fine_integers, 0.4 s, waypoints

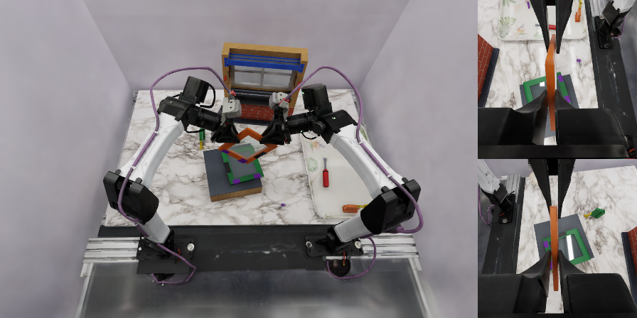R 285 -41 290, 3 94 -34, 100 -5 -5, 10. L 289 41 287, -6 -89 -45, -100 4 6, 10. Camera -167 47 949, 50 -1 -87, -2 -100 0
28510,-4124,28982,-15161,-13904,-10092,979,28876,4060,28652,15260,-15273,8791,1000

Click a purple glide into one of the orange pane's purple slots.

28236,-9720,31190,-15207,-13893,-10167,3186,28910,4008,28678,15263,-15269,8788,0
